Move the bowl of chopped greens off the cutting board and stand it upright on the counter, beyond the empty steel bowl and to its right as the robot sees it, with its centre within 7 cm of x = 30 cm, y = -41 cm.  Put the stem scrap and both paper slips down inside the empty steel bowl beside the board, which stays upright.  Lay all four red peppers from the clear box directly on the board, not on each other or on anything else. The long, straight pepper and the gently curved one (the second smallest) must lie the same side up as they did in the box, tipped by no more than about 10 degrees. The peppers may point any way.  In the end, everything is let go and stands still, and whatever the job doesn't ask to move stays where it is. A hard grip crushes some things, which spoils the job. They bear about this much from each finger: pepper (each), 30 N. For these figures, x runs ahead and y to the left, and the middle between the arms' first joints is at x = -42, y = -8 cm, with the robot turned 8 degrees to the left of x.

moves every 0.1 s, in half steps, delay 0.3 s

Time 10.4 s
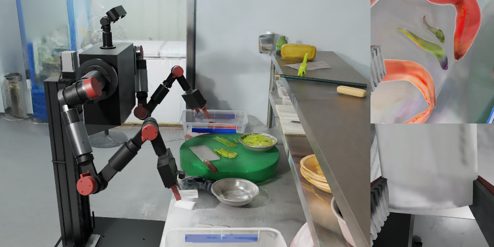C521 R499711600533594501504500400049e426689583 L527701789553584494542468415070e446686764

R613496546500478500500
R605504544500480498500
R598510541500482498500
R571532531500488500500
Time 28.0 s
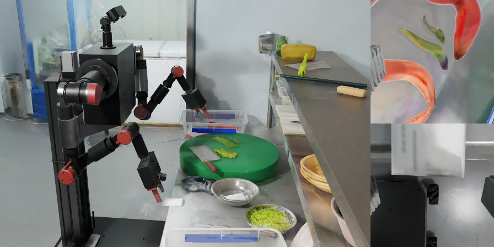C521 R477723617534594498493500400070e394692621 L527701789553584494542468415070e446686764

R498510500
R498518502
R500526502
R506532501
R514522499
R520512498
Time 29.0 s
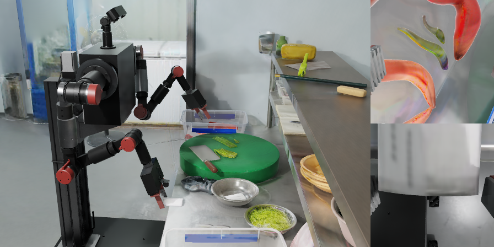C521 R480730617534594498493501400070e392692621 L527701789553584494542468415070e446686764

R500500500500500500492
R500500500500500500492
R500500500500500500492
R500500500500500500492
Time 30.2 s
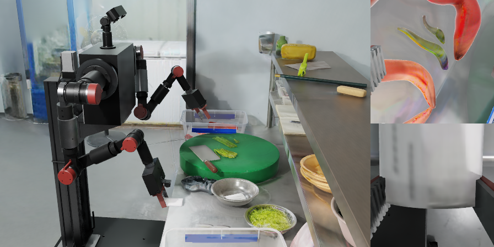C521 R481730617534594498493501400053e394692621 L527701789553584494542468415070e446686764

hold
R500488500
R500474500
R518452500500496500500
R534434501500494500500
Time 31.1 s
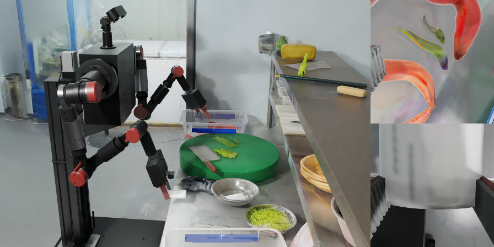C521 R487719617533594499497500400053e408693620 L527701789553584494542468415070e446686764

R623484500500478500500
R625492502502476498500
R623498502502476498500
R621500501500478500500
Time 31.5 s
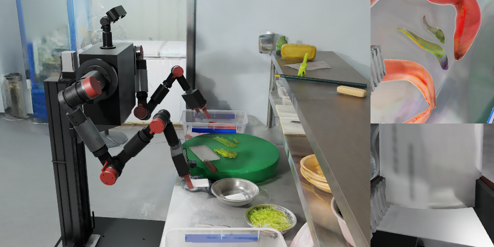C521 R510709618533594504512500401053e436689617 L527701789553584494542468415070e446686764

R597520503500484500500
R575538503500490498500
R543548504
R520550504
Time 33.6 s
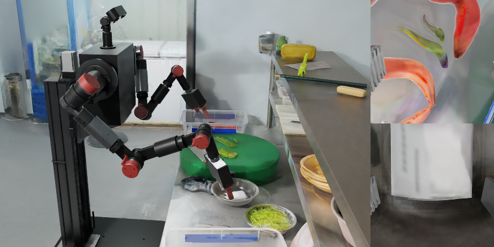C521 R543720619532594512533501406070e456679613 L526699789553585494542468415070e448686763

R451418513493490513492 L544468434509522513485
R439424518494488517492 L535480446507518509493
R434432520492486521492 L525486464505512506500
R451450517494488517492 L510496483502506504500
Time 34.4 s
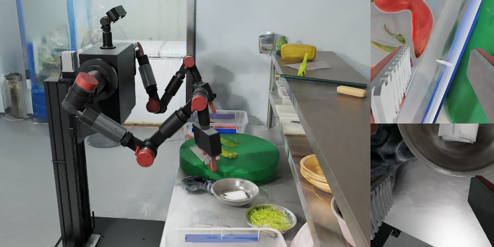C521 R525692623513599507544501410050e467669613 L536688774543590492529478407037e466676761

R500500500500500500493
hold
hold
hold
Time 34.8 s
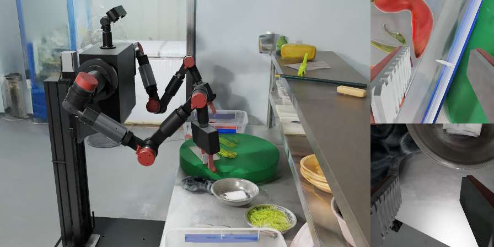C521 R524691623512599507545501411039e468668613 L536688774543590492529478407037e466676761

hold
L505498493e502498500
L520492478500508498500e510494501
L538484456502518496500e520490504
L554478435504524496500e529484507
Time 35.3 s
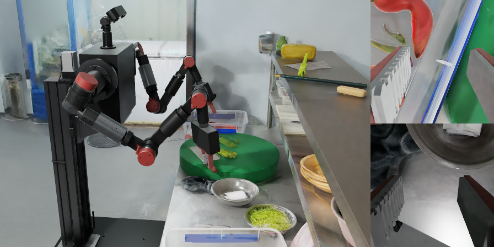C521 R524691623512599507545501411036e468668613 L536688774543590492529478407037e467676761

L562474414505530493500e537478511
L563472400508534495500e543474512
L556478392508536497500e549466513
L548484389508538499500e549462513
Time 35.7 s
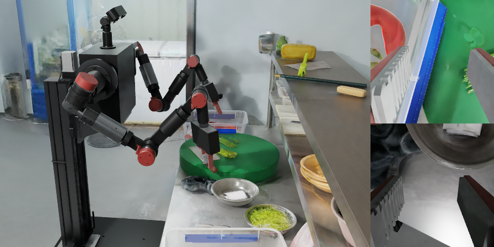C521 R524691623512599507545501411036e468668613 L545684762544589487515479403037e471673762

L538496392511536505500e554454515
L529506403511530509500e554448517
L519518420513526511500e550446517
L510528441513520513500e548444518
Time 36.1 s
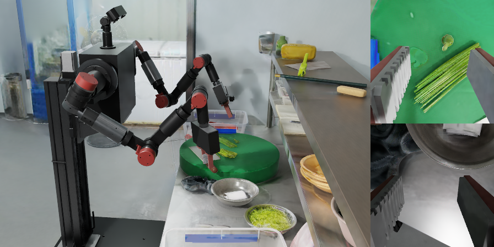C521 R524691623512599507545501411036e468668613 L556681738539590481487485402037e482666765

L508534461514512517500e544440516
L507536485514504519500e542438514
L506532503512498517500e536442515
L510528517511494515500e530446515
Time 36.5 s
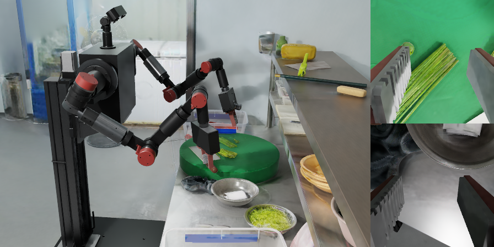C521 R524691623512599507545501411036e468668613 L559686721527595484471492405037e492654768

L511524527509490513500e525448512
L511518531507488511500e519456512
L511514531507488509500e515462509
L508506525505490506500e511472505
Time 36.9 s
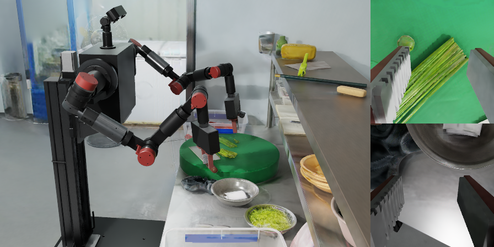C521 R524691623512599507545501411036e468668613 L561694722514599493474497403037e499642771

L505502514500494504500e505486506
L502500504e502494500
hold
hold
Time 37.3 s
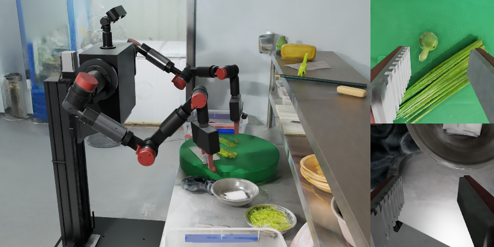C521 R524691623512599507545501411036e468668613 L562696728509600498482499402037e502635773

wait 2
L502512502
L506522503
L509540505
L511554507
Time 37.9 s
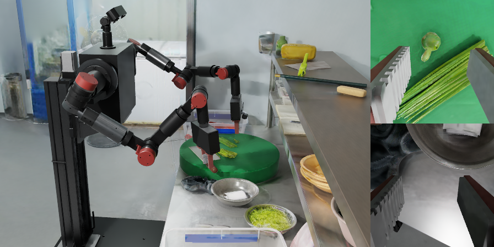C521 R524691623512599507545501411036e468668613 L563697728508600497483499402037e502635773

L508548503
L506540499
L502526500
L500512500
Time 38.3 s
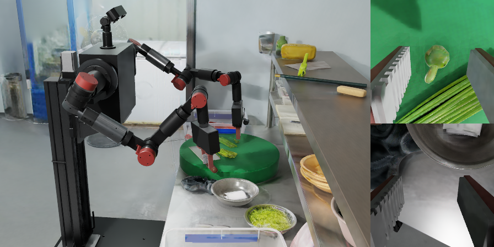C521 R524691623512599507545501411036e468668613 L565705730508600497483498401037e502636773

L500504500
hold
hold
hold
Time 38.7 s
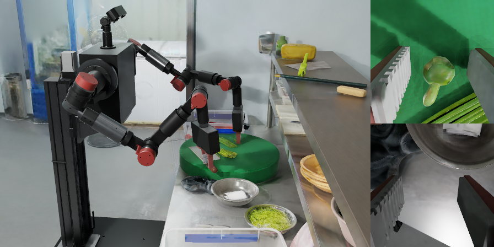C521 R524691623512599507545501411036e468668613 L565710730508600497483498401037e501637771

L500500500502500500473
L502500500502500500473
L500500500500500500482
L500500500500500500492
L502500500500500500492
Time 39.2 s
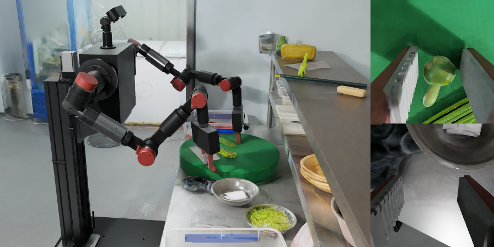C521 R524691623512599507545501411036e468668613 L565711730508600498483499401023e501637771

L500500500500500500492
hold
hold
hold
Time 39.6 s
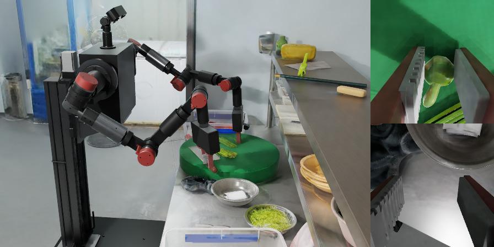C521 R524691623512599507545501411036e468668613 L565711730508600498483499401019e501637771

hold
L500486500
L500472500
L491454495
L481442492500496500490
L452458478500492500490
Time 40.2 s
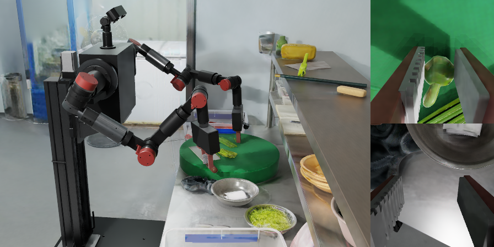C521 R524691623512599507545501411036e468668613 L565709730508600498482500402019e501637771

L422476465500490500490
L402494459500490500490
L393502454500488500490
L389504450500488500490
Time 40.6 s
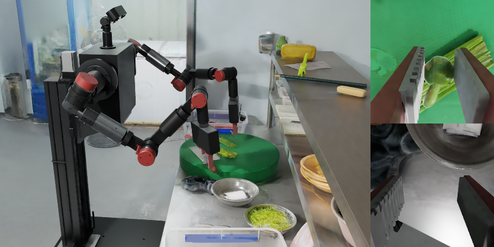C521 R524691623512599507545501411036e468668613 L558698726509600498487499401019e501639773

L389502448500488500490
L389504450500488502490e449552451
L389502450500488502490e444550443
L393504450500488500490
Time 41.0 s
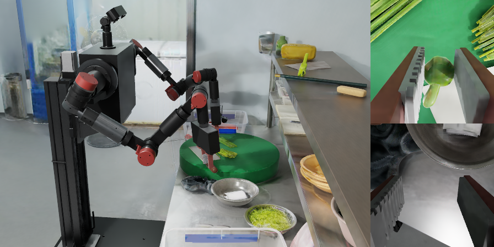C521 R524691623512599507545501411036e468668613 L535698716509600499498499400019e494652770

L399508453500490500490
L425526467500492500490
L450544477500494500490e450538481
L475548488e457536492
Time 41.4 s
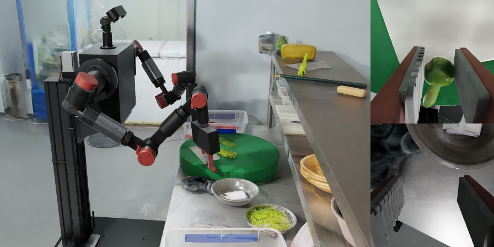C521 R524691623512599507545501411036e468668613 L511698705509600500508500400019e483662760

L492548497
L500532500
L500516502
L500504500500500500518e483510494
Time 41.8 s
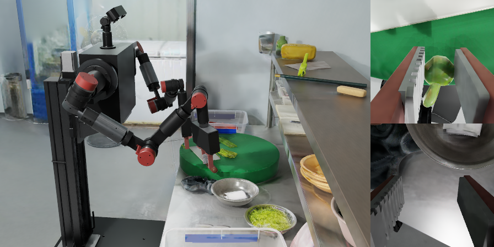C521 R524691623512599507545501411036e468668613 L502707700509600500512499401019e475668756

L500500500500500500518e485508491
L498500498498500500511
hold
hold
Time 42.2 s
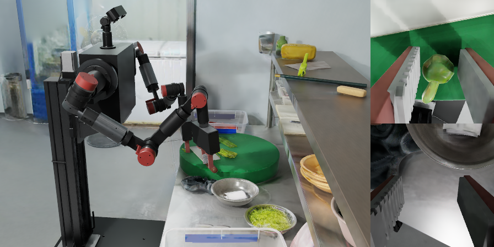C521 R524691623512599507545501411036e468668613 L502710701509600501511500401030e473670756

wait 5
L500488500
L500476500
L503456510
L508438519500502498500
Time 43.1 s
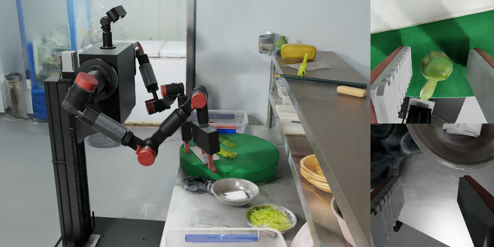C521 R524691623512599507545501411036e468668613 L502710701509600500511499401035e472670756

L520440546502504496500e510492503
L529446572501504494500e514502521
R496500516500504502500 L534452587499502490506
R489500533500508502500 L537456597499504490506
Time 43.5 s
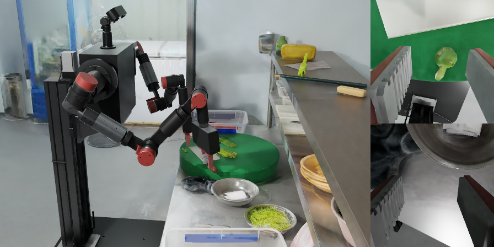C521 R524691623512599507545501411036e468668613 L503700705510600500510499401035e475668756

R480502564498512502500 L540458601501504490500
R472502591498518504500 L540456601501504490500
R468502606501520506500 L540456601501504490500
R466504612499522506500 L540458601501504490500
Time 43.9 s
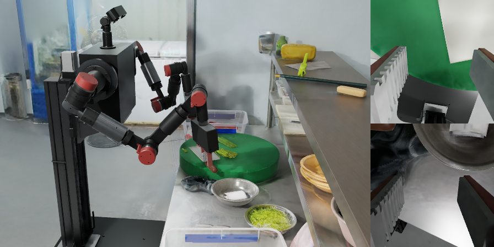C521 R523691628511599506540501409036e467668617 L511689724517599500507499400041e479669764

R467504614499522506500 L540462601501504490500e536482585
R467502614501522506500 L540464603501504490500e533480597
R465502614499522506500 L542470606501506490500
R465502614499522506500 L542478606501504492500
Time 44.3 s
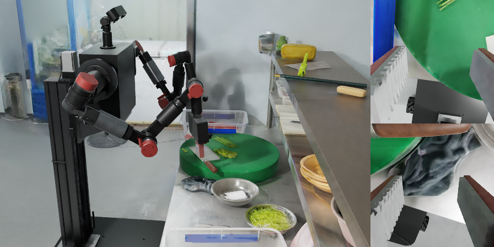C521 R516692651508600503524501403036e463667634 L520680746524597499503499400041e486667778

R465506614501520506500 L540480607501502492500
R466512612498518504500 L540480609499504492500e495478615
R468516606498516504500 L540482603499504492500e489476614
R469520597500514504500 L537482597501502492500
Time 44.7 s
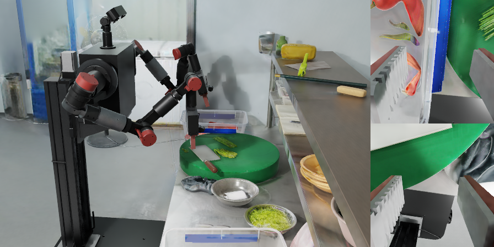C521 R508693675503600502505501400036e457662651 L529674769531595499499499400041e490663799

R477516571500510502500e498484516 L525488568
R486510545500506502500e510490501 L514492543500500496500
R496504518 L508496521
L503500506
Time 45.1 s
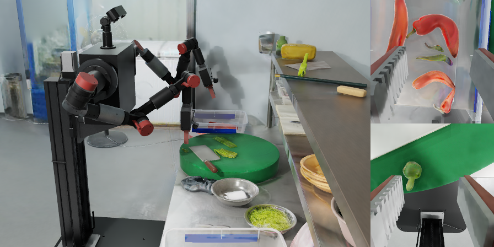C521 R501697697500600501493501400036e451656661 L537669789537593498496499400041e488660819

hold
hold
R502512500
R504522500
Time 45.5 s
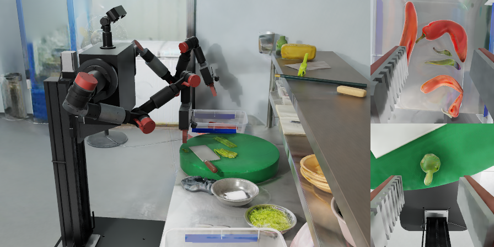C521 R500698700499600500491500400036e452655662 L538669794538592497496499400041e487659823

R506538499
R506552499
R502548498e504522480
R500538500e508518479
R502524498
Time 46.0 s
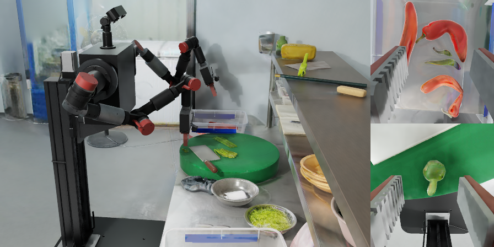C521 R501703701500600501491501400036e451656661 L538669794538592497496499400041e487659823

R500512500
R500506500
hold
hold
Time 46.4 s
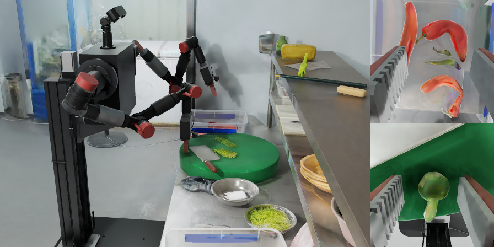C521 R501710701500600501491501400036e452660658 L538669794538592497496499400041e487659823

hold
R500500500500500500473
R500500500500500500473
R500500500500500500483
R500500500500500500492
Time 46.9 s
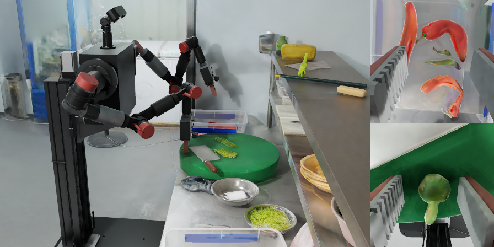C521 R501711701500600501491501400031e452660658 L538669794538592497496499400041e487659823

R500500500500500500492
R500500500500500500492
hold
hold
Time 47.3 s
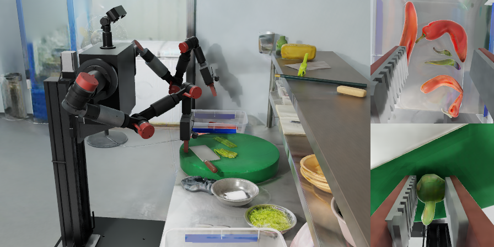C521 R501711701500600501491501400018e452660658 L538669794538592497496499400041e487659823

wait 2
R500486500
R500472500
R505456489500498498490
R510442481
R528458453500494498490e535498469
R541476426500488496490e539516446
R551490405499488494490
